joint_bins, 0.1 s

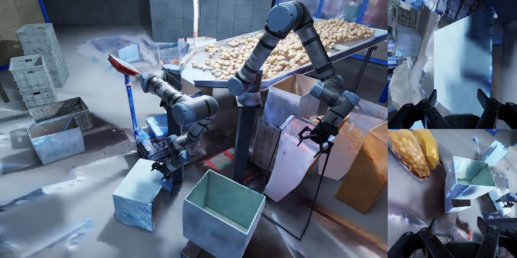R joints -220 -116 -114 -56 58 84, -516 -438 781, -26 51 -82, 54 78 32, 87. L joints 125 -181 -120 -6 65 -121, -269 360 348, 21 66 -73, -19 -70 -69, 87. Camera -1394 69 1517, 82 3 -57, 3 -100 0

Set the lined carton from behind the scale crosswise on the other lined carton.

128 128 128 128 128 128 254 133 127 138 110 129 134 255
